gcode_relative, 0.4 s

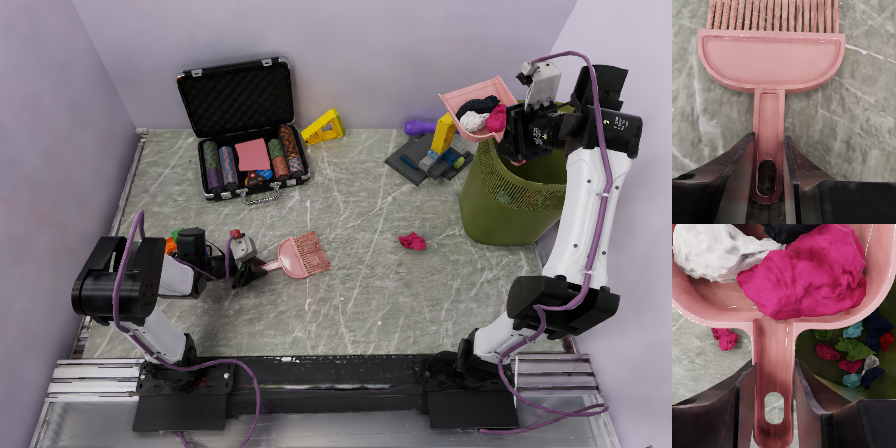R 359 -347 362, 72 27 -64, 37 -93 2, 26. L 260 162 21, 36 -86 -36, -92 -38 0, 21. Camera -180 9 947, 52 -3 -85, -2 -100 3

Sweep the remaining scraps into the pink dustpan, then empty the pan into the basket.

T1 G91 G1 X16.3 Y-44.1 Z7.2 A-0.2 B0.5 C-8.0 S0.0
T2 G91 G1 X-1.6 Y0.3 Z-3.8 A0.1 B0.2 C-0.1 S0.0
